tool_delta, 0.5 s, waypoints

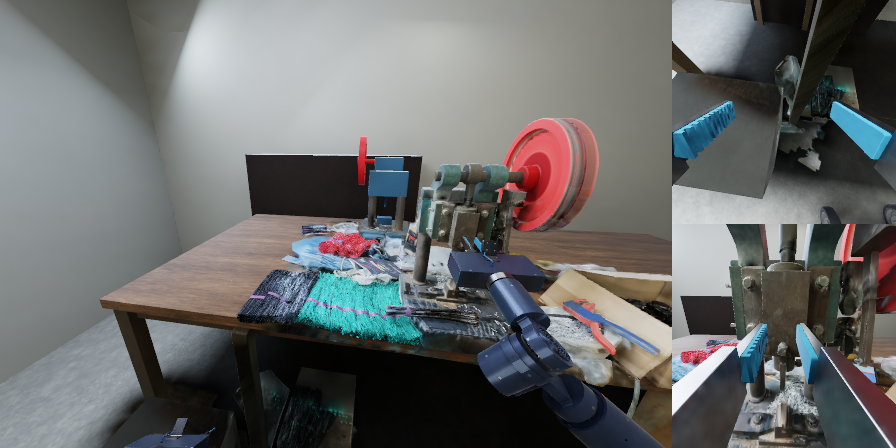R 363 233 568, 14 -16 98, 99 -1 -14, 27. L -396 773 437, 3 69 72, 100 -3 -2, 92. Base. Camera 463, 0 31 95, 100 -1 0

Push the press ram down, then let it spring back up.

R498499518499501500473 L500500500500500500500 B500500500
